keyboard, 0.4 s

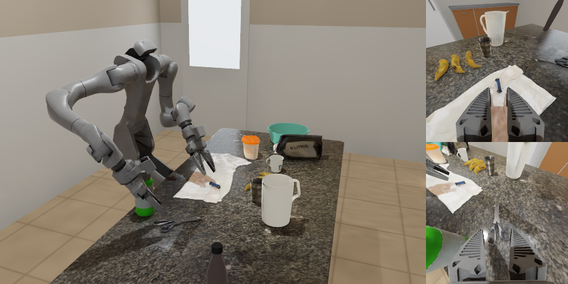R -203 742 1297, 53 82 21, 38 0 -92, 77. L -21 755 1669, 44 72 -54, -78 0 -63, 46. Camera 829, 0 34 94, 100 0 0

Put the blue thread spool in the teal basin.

L> d21 f30 s23 i2 q1 j1 x6
